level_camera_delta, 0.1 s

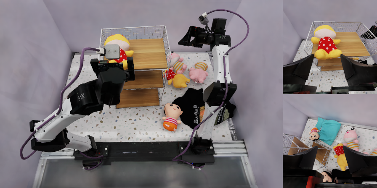R 249 668 698, -61 44 65, 78 49 40, 87. L -101 492 396, -2 13 99, 100 -3 2, 89. Camera 980, -1 88 47, 100 1 0

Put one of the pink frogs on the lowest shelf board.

R507546507497493493501 L500500500
